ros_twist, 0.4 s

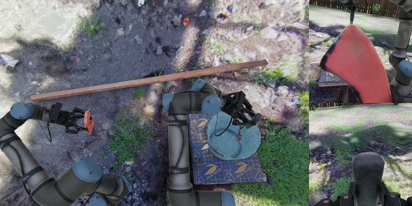R 422 -566 653, -37 -85 -38, -92 40 0, 35. L 413 236 602, -15 -94 -30, -98 10 17, 59. Camera 149 -199 1563, 36 9 -93, 3 -100 -9

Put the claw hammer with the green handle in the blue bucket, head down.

right_twist: {linear: {x: -0.034, y: -0.048, z: -0.237}, angular: {x: 0.10, y: -0.05, z: 0.00}}
right_gripper: {position: 0.000}
left_twist: {linear: {x: 0.000, y: 0.000, z: 0.000}, angular: {x: 0.00, y: 0.00, z: 0.00}}
left_gripper: {position: 0.019}
